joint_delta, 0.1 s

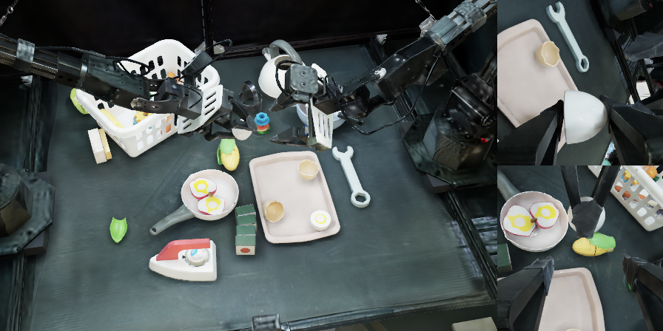R joints 18 -14 41 -67 36 69, -11 -71 194, 32 75 -58, 94 -17 30, 53. L joints 2 1 33 3 -2 -70, 4 -23 170, 1 -85 -53, -39 -50 78, 26. Camera -703 98 927, 63 -11 -77, -17 -98 0

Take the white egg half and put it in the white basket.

R548434535545555470501 L548428488567682469493
